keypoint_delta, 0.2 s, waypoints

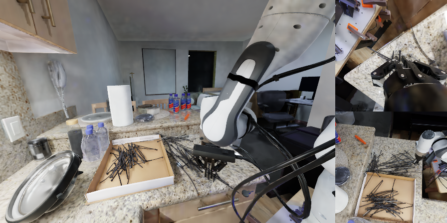R 170 397 426, 0 100 0, -94 0 35, 19. Camera 416, -1 25 97, 100 3 0

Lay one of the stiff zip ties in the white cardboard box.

R501510501503500497495500501
